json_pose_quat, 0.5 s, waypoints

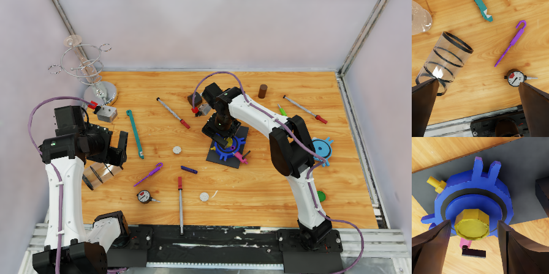R 348 -45 58, 8 12 -99, 84 -55 0, 56. L 218 325 204, 55 -15 -82, -26 -97 1, 93. Camera -163 7 962, 50 3 -86, 2 -100 -2
{"right": {"position": [0.348, -0.045, 0.058], "rotation": [0.034, -0.877, -0.475, -0.063], "gripper": 0.056}, "left": {"position": [0.218, 0.325, 0.204], "rotation": [0.041, 0.946, -0.123, 0.296], "gripper": 0.093}}

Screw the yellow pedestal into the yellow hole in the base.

{"right": {"position": [0.346, -0.043, 0.058], "rotation": [0.042, -0.731, -0.679, -0.056]}, "left": {"rotation": [0.042, 0.949, -0.119, 0.290]}}
